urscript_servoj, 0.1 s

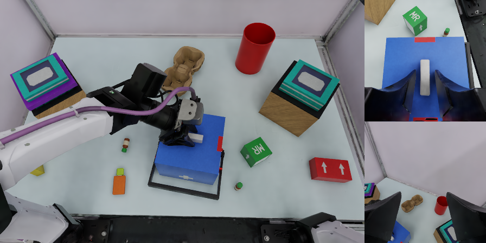R joints 17 71 119 -42 -7 -2, 273 -197 595, 90 41 12, 41 -91 6, 88. L joints -38 94 65 -22 50 44, 237 -17 154, -14 -85 -50, -99 17 0, 36. Camera 0 -2 707, 45 2 -89, 2 -100 -1
servoj([0.2946, 1.2324, 2.0842, -0.7289, -0.1212, -0.0403]) # right
rq_move(0) # right
servoj([-0.6594, 1.6423, 1.1264, -0.3907, 0.8730, 0.7594]) # left
rq_move(150) # left

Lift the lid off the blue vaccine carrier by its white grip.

rq_move(164) # left
